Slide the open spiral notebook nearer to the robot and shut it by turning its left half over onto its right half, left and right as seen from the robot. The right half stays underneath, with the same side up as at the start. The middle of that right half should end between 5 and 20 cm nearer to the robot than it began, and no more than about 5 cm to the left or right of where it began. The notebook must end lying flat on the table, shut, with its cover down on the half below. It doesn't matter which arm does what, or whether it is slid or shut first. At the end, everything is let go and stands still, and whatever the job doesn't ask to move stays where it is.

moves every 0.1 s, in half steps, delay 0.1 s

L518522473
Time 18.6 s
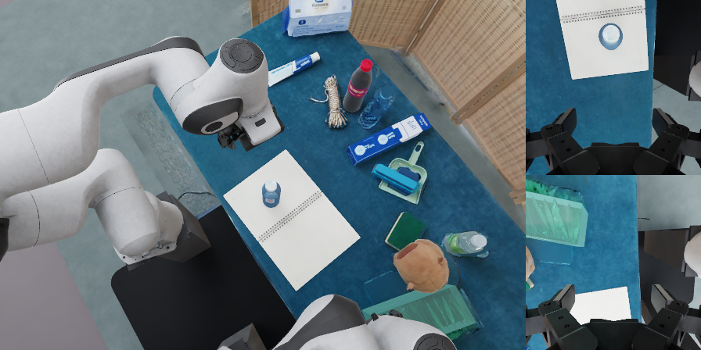C573 R550713225496600499413496452085e449626169 L489710336499600499414499449085e387626278

L534544446
L556572415
L563580408
L555568421
L543552439501500498500
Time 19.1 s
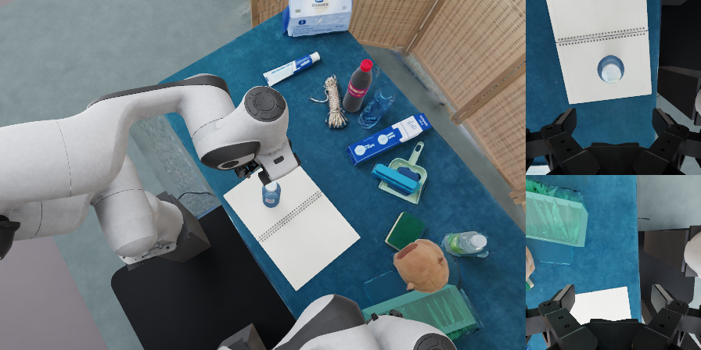C573 R550713225496600499413496452085e449626169 L499724319499600500414499450085e392623280

L519522474
L506506492
hold
hold
hold
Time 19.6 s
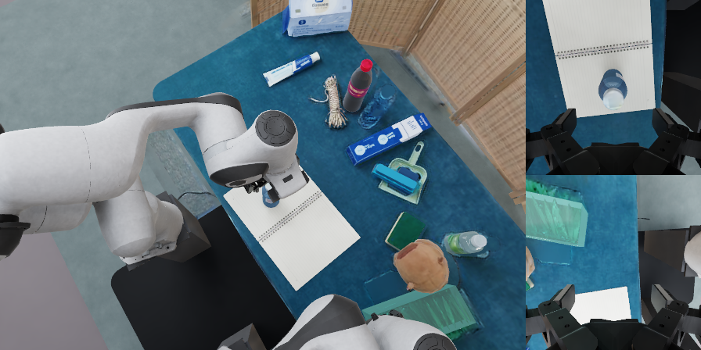C573 R550713225496600499413496452085e449626169 L503728314500600500414500450085e396622282

hold
L503524499500500500484
L503548499500500500484
L503572499500500500487
L502572501
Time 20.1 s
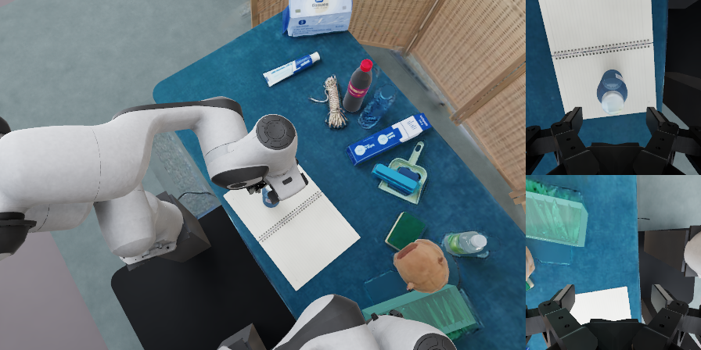C573 R550713225496600499413496452085e449626169 L503734314499600500414499450070e399621283

L503552502
L503540502
L503518499500498500460
L501508498500498500460
L501498498501500498460
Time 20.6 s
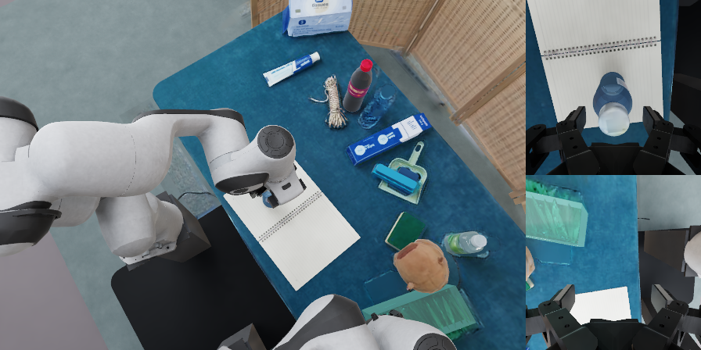C573 R550713225496600499413496452085e449626169 L503745314499600500414499449059e407619286

L500500500501500498460
L500500500500500500460
L500502500500500500464
L500502500500500500469
L500502500500500500469
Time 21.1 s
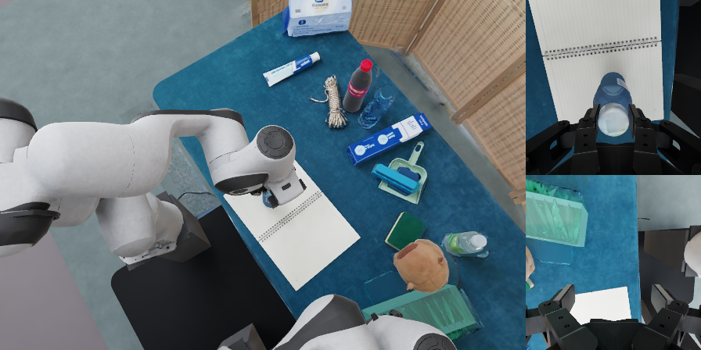C573 R550713225496600499413496452085e449626169 L503745314500600500414500449031e406619286

L500502500500500500469
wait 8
L500472500
L500442500
L503416524
L505412547
L511452591
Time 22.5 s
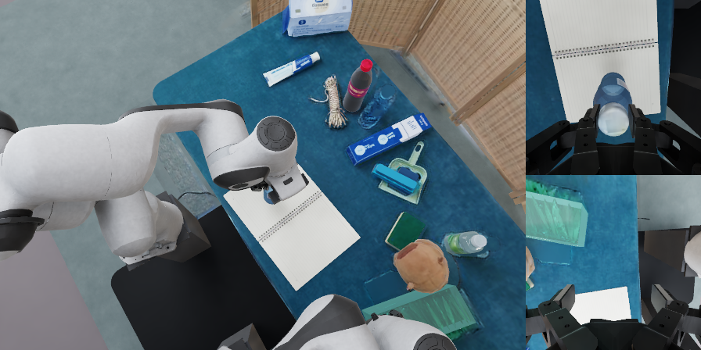C573 R550713225496600499413496452085e449626169 L504734317500600500414500449031e402620284

L518484615
L523502628
L524498626
L525488622
L520490621
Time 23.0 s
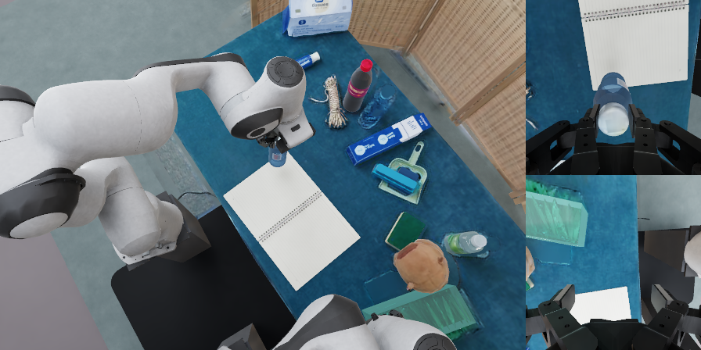C573 R550713225496600499413496452085e449626169 L508731346500600500414500449031e414618292

L522498623
L523502618
L516526578
L508548542
L503556507
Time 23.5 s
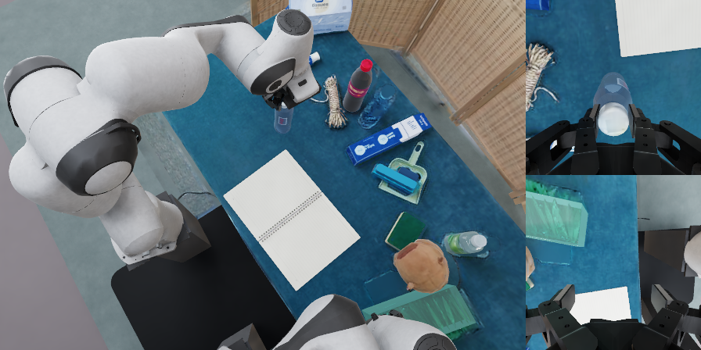C573 R550713225496600499413496452085e449626169 L513736372499600500414499449031e430619305

L502544504
L501522503
L501512503
hold
hold
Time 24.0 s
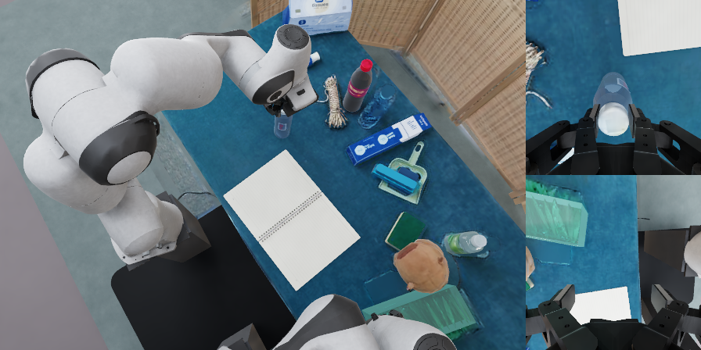C573 R550713225496600499413496452085e449626169 L513745373499600500414499449031e435621309

hold
hold
hold
hold
hold
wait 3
